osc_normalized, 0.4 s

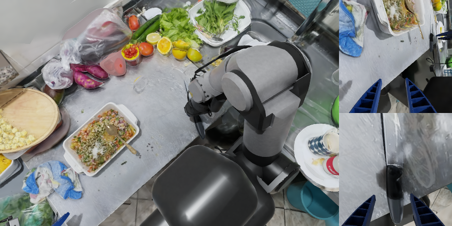R 227 -265 61, 1 0 -100, -52 -86 0, 50. L 271 337 134, 14 -82 -55, -21 -57 79, 36. Camera 123 -4 959, 20 -19 -96, -69 -73 0

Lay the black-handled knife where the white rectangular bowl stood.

[-0.003, 0.001, -0.010, 0.000, 0.000, 0.000, 0.03, 0.000, 0.000, 0.000, 0.000, 0.000, 0.000, 0.29]
